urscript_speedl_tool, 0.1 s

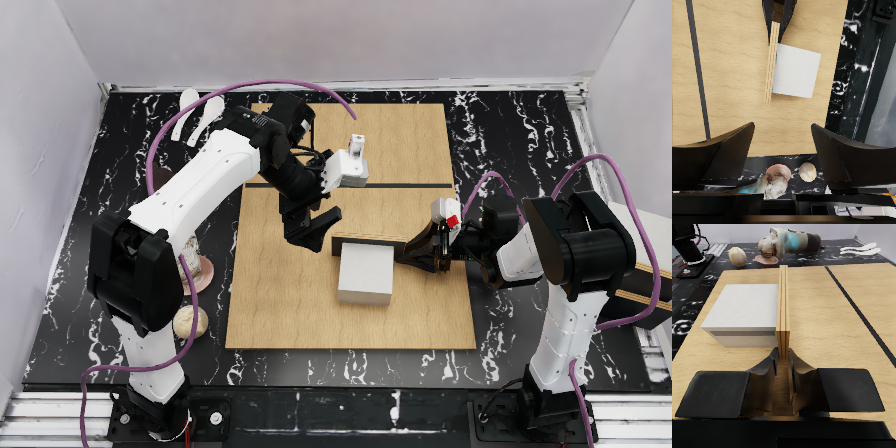R 130 920 488, -99 12 9, 9 0 100, 13. L -31 793 476, 58 81 -9, 8 -17 -98, 90. Camera 953, 0 86 51, 100 0 0

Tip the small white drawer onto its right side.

speedl(in_tool([0.000, 0.000, 0.000, 0.00, 0.00, 0.00]), a=5) # right
rq_move(255) # right
speedl(in_tool([0.022, 0.007, 0.019, -0.06, -0.04, 0.17]), a=5) # left
rq_move(3) # left
